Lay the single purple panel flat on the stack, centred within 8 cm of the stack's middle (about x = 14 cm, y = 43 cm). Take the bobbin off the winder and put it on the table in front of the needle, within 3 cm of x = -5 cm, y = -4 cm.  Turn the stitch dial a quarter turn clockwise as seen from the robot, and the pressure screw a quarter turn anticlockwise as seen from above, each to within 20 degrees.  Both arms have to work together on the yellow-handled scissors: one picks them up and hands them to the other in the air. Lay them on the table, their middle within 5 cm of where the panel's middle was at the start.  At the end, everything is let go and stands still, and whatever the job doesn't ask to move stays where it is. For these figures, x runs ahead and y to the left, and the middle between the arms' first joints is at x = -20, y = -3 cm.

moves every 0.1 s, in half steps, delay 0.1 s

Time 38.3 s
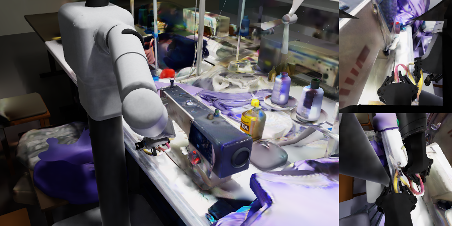C528 R476676516478570567595500531025e488576411 L498676521549564441423500436015e409625614

R505480489507500503500 L499500498
R506464481512500506500
R506466459517498507500 L496500505
R507468444524498510500 L494500509
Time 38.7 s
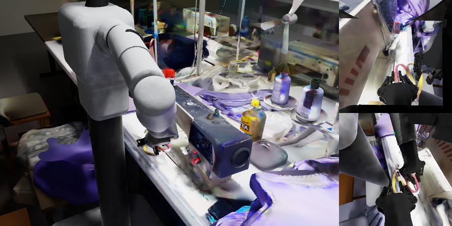C528 R479670515478563574595498530026e493569412 L498676520548564440423500437015e408624615

R500488441517496510500 L476506536
R502496450513500508500e441502475 L461510559
R505502472505502504500e441512478 L448520583
R507504493 L441518590
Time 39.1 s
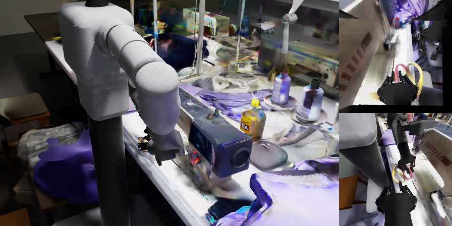C528 R479666507473552581595500532026e494563412 L492677528549564440423499437015e402619621

L438518597503496500490
R499504496e462514490 L441516597503494500490
R499504496e450516488 L448510600503482500490
R504502499 L453506604501470502490e429422520
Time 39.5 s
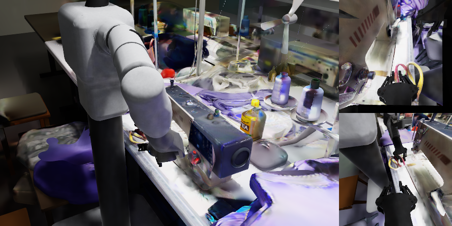C528 R480666506473551582595500531026e487565410 L481680548552564442425500433015e389605630

L455502603501464502490e434422514
R496502498e461514493 L458500605501460502490
Re451518493 L470500597501458502490
R507500503 L478504591501456502490
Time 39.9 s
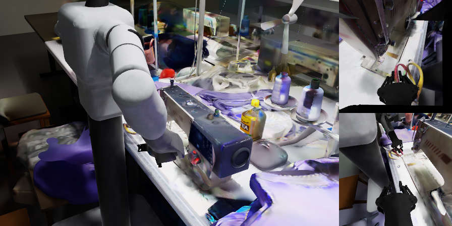C528 R479666506473552581595500531026e483566409 L474679569566563459447500415015e378590634

L496504578501454502490
L510508571501454502490
Re458516495 L528504561500452500490
Re455518495 L534508559502450499490
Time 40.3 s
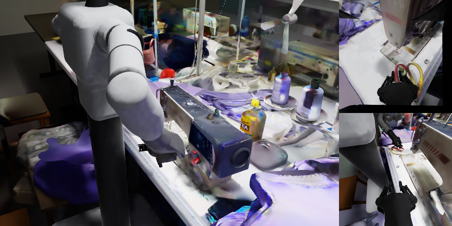C528 R480666506473552581595500531026e481567408 L474681586575564484480500402015e375587634

R504498502 L537508557502450499490
L537510557500450500490
L540508557499450498490
Re466514500 L538508559500450497490
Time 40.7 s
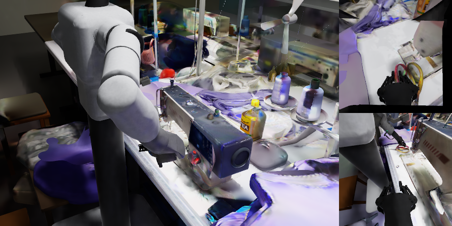C528 R480666506474552582595500531026e476569408 L482683598575565514518500402015e375598628

Re463516499 L537510550502458499490e508568448
R505498504 L534516542500466500490e513562449
L525522529500480500490
L521526520502494499490
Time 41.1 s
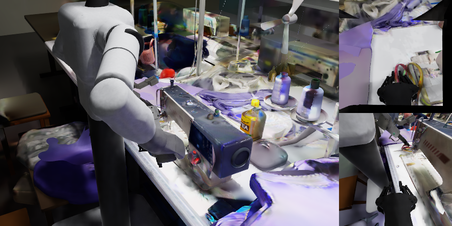C528 R480666506474552582595500531026e472570408 L488686607569565534544500410015e378611619

Re471514501 L516522513
Re467516501 L511516509
L505506504502500499514
L502500503500500500513
